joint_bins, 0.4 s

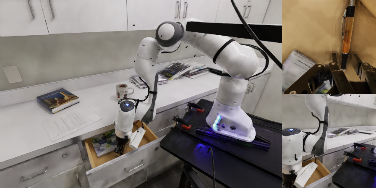R joints 9 64 25 -109 -93 157 90, 411 359 -140, 16 5 -99, -31 95 -1, 33. Camera -49 747 555, 55 -69 -47, -78 -62 0

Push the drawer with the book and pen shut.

128 128 128 128 128 128 128 97
